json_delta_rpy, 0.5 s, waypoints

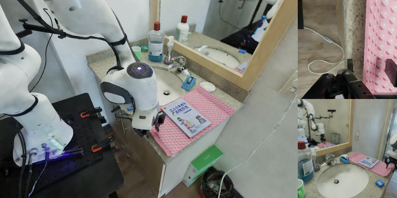R 372 -193 25, 14 0 -99, 99 5 14, 51. Camera 171 -507 597, 36 62 -70, 86 -50 0

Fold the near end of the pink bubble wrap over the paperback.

{"arm": {"position": {"x": 9.5, "y": -1.5, "z": 1.2}, "rotation": {"roll": 0.3, "pitch": 0.0, "yaw": 1.0}, "grip": 0.01}}
